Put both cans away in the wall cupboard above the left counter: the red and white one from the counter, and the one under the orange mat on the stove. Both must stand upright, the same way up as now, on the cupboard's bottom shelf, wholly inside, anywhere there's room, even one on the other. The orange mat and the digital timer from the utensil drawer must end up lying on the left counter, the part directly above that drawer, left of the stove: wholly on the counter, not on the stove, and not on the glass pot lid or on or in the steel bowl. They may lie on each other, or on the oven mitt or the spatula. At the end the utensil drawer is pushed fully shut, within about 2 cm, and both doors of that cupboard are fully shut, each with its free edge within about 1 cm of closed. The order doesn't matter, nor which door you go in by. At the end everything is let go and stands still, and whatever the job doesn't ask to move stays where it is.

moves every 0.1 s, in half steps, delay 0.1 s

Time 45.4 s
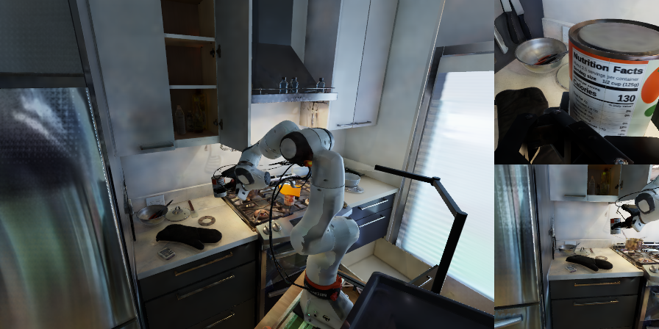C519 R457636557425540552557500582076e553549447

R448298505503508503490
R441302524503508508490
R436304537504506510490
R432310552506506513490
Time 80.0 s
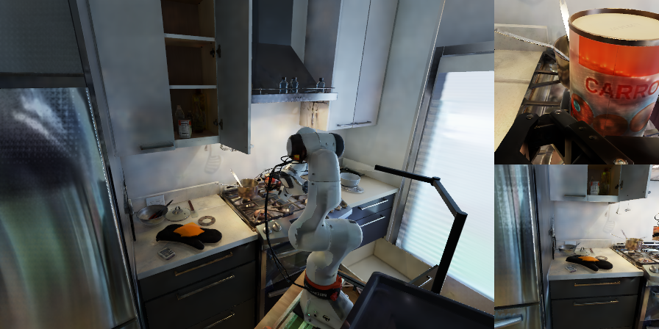C519 R531655600451535580585499553074e564555466

R387378364495492496490
R388378366495492496490
R389378369495492496490
R391380370497492497490
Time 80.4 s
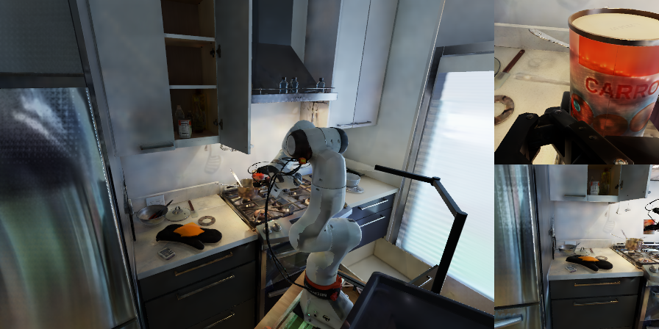C519 R511642583446539574581499559074e561548449

R392380372498492495490
R392382372498492495490
R393382375498492495490
R390376387500492496490
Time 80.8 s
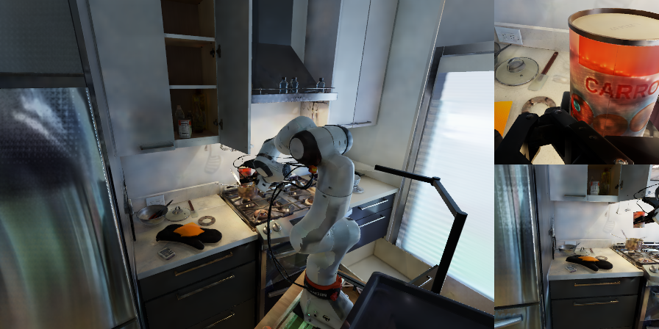C519 R491630564442543569577500564074e560545434

R389370400501492496490
R386356429503494499490
R382342455506494502490
R386330495509498506490
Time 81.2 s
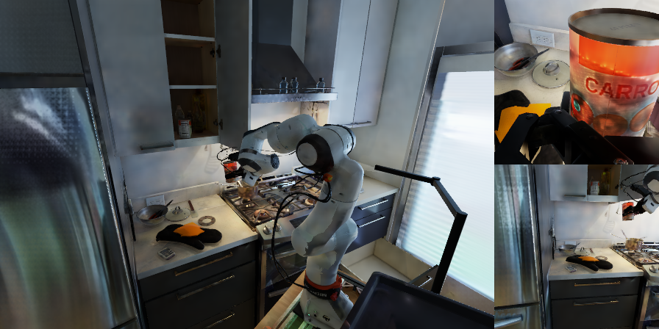C519 R472615550438545564571499570074e561545427

R389324529511502511490
R401328570514506514490
R407334598516508515490
R417340626516510515490
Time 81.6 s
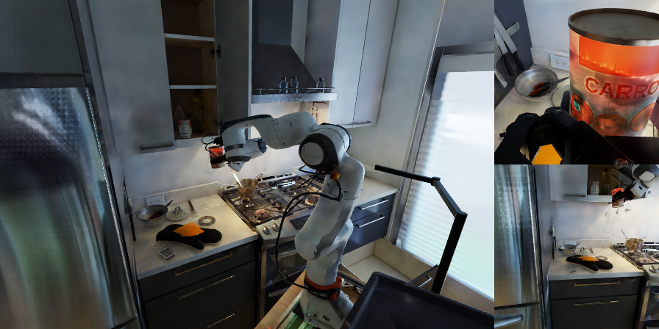C519 R455593552433540563569499573074e560545431

R423340639517512517490
R423336644518512520490
R424330646519512523490
R424324646521512523490
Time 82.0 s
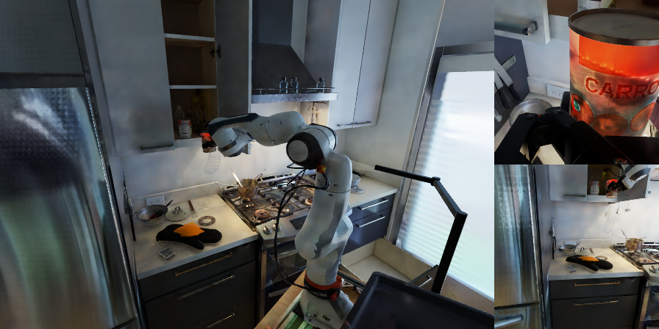C519 R443576569433533566570499571074e552548442

R423322644521510523490
R425348642520512521490
R431372640519512518490
R445412642517516516490
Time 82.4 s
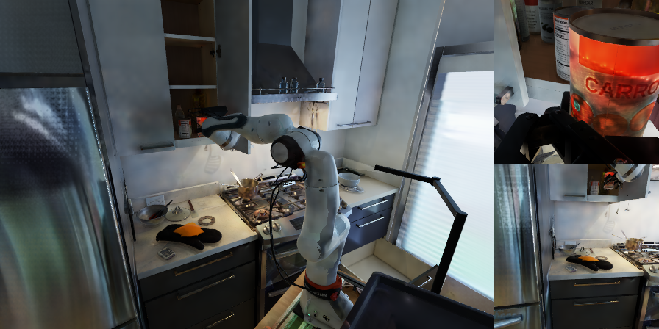C519 R435560588435524572574501567074e541555454

R456444642516518513490
R465460626516518509490
R469464610514516508490
R472452569514510508490
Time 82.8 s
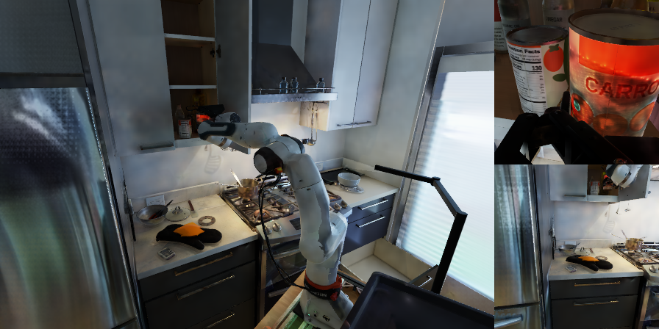C519 R432562607441522577580501560074e529566465

R475440535514504508490
R482432512512502507490e474534516
R488430502510500506490e483520506
R496432499510500508490
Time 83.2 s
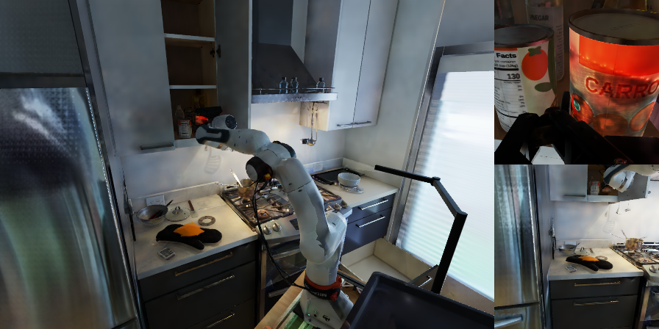C519 R429563612443521579581499559074e524573470

R499438497510500508490
R501450498509500506490
R502470501506500502490
R502488501
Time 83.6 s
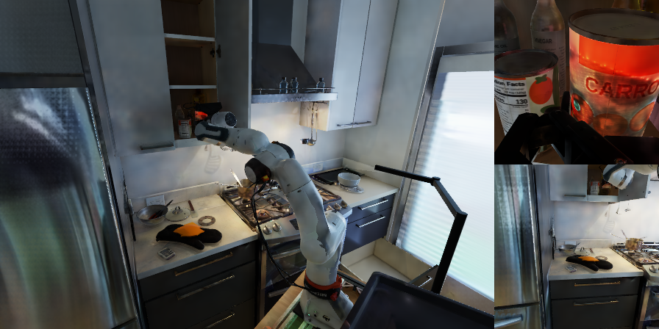C519 R428555612442516580581500559074e523574470

hold
R499506502
R502504501
hold
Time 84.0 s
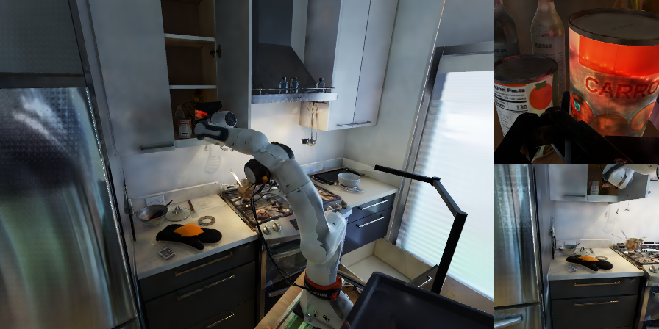C519 R428555612442516580581500559074e522575470

hold
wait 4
R494514510
R484530524
R474544537
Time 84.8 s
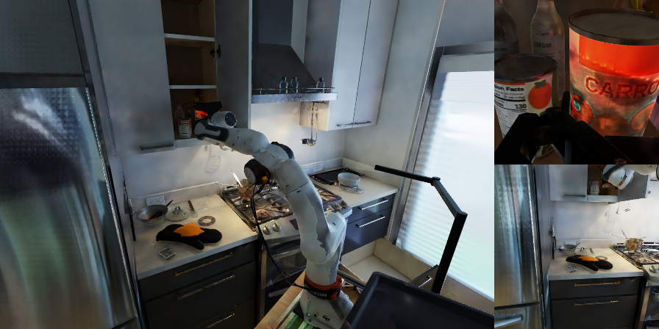C519 R428556612442516580581499559074e522576471

R468554547
R470554548
R471546545500502506490e470598553
R480534535500502506490e475582542
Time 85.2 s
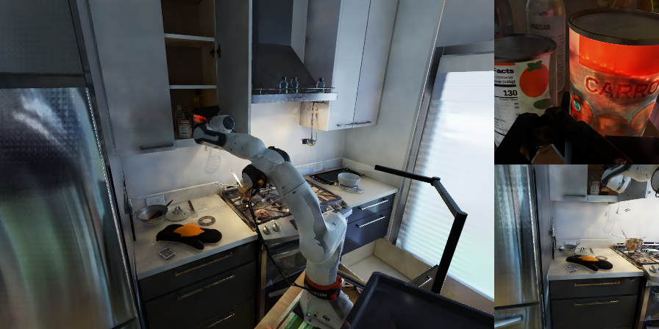C519 R425564618442518579581498559074e519583475

R482524523501502507490
R480518511
R484518509
R492512510
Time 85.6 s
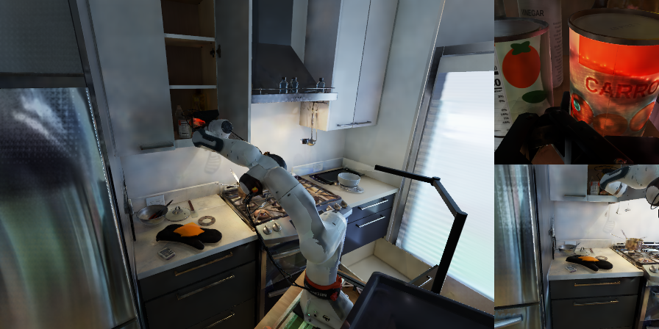C519 R422568620442517579581500559074e517590479

R500506511
R504502510
R506500511
R507500509
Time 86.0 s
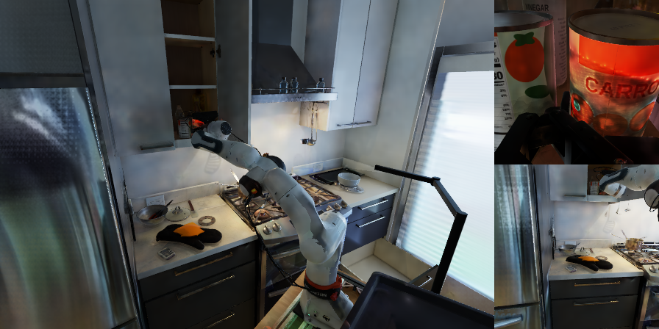C519 R421569620442517579581500559074e516592479

R507500509
R507502509
R505502509
R502500505
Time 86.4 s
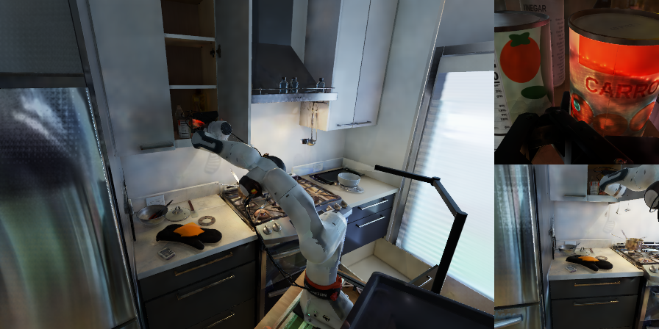C519 R422569621442516580581499559074e516593480

hold
hold
hold
hold
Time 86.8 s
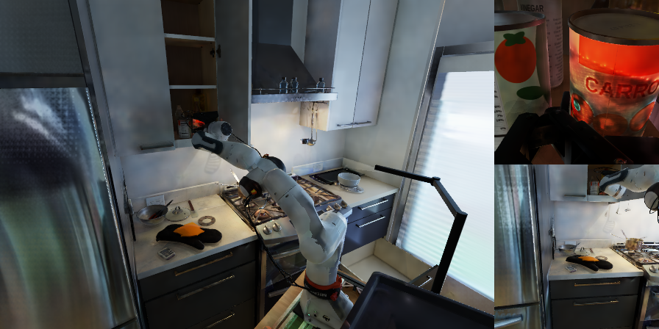C519 R422569621442516580581500559074e516593480

hold
hold
R502500501501500498514
R502500501501500498513
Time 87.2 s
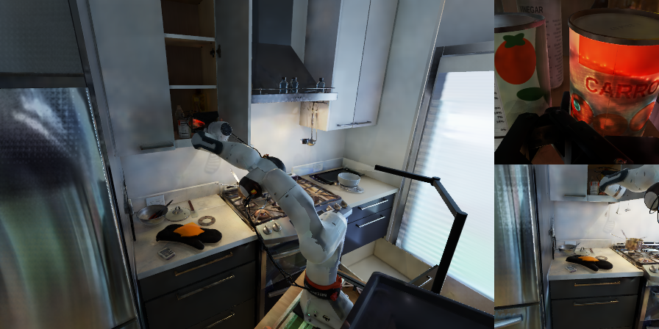C519 R422569621442516580581501559074e516594480

R502500501501500498513
R500508500499500497507
R499520502
R499522502
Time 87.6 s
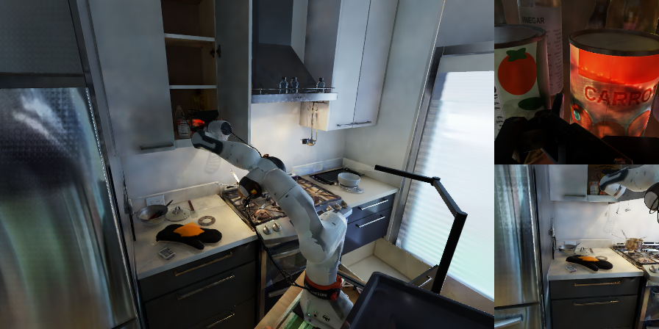C519 R422566621442514580581500559088e516594481

R499522502
R499518502
R498512499
R499506497
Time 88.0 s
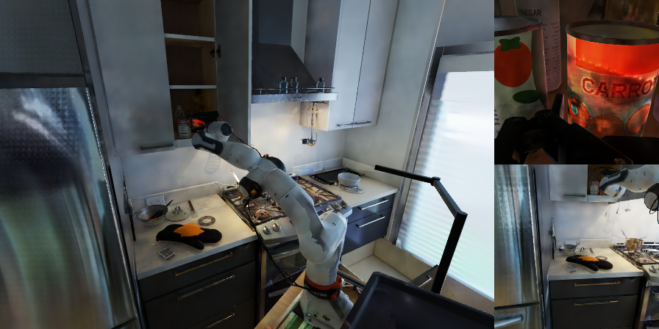C519 R422569622442515580581500558088e516594480

R497502497
R509498478497498497500
R521496459493498495500
R535492434490498494500
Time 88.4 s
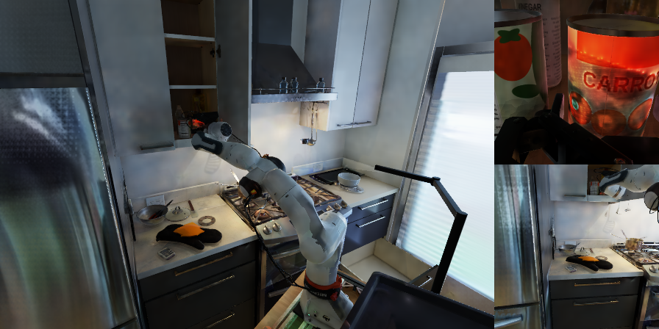C519 R423570621443516580581499558088e517590478

R543488414488496493500
R555492384483494489500
R563498364477492487500
R576506349477490487500
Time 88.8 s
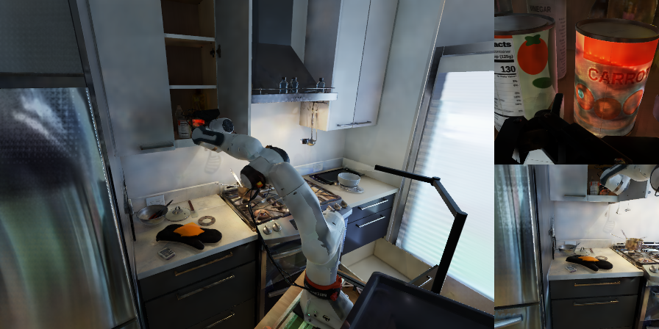C519 R427566610442522579581499559088e521575467

R587516343480488485500
R603530335486484488484
R613536326490480492484
R620538315497476497474
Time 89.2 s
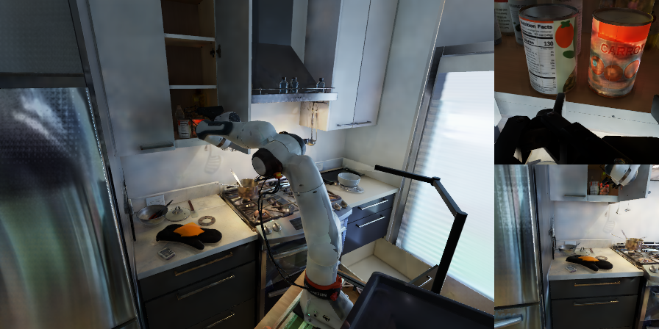C519 R437566591440530574578500563075e535557451

R620536304501472498484
R620528298504468501474
R618522297506468502480
R627522307505468504476
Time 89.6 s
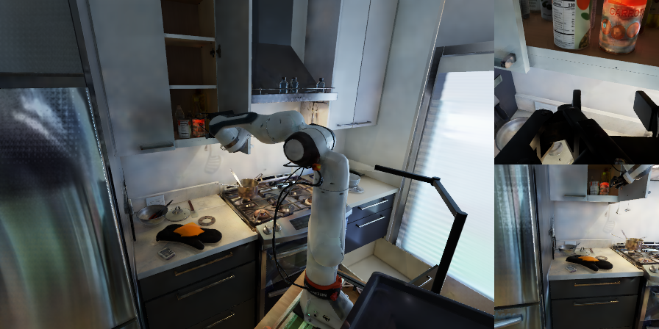C519 R451569567432529568570498571047e561547440

R637524320503470503485
R660518349502474501475
R678506373502480501483
R692494420501486496484
